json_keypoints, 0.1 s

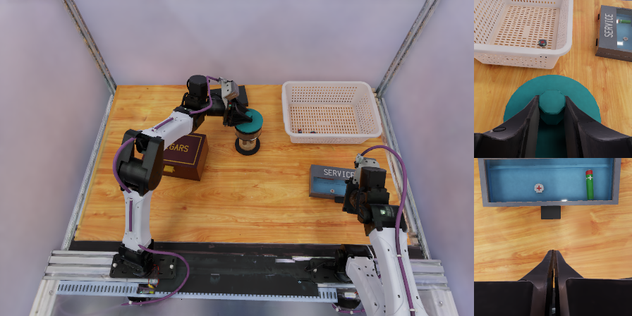R 187 -322 121, 62 -9 -78, -13 -99 0, 0. L 462 -13 183, 9 -98 -15, -100 -9 1, 24. Camera -167 0 976, 50 3 -86, 2 -100 -2
{"right": {"points": [112.0, -311.3, 214.0, 188.3, -311.7, 120.9, 185.7, -331.5, 120.9]}, "left": {"points": [451.2, 104.8, 201.2, 440.0, -15.4, 183.7, 483.8, -11.4, 183.0]}}

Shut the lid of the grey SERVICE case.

{"right": {"points": [112.0, -311.3, 214.0, 188.3, -311.6, 120.8, 185.7, -331.5, 120.9]}, "left": {"points": [452.4, 103.9, 184.1, 452.9, -15.2, 166.6, 472.9, -13.4, 166.3]}}
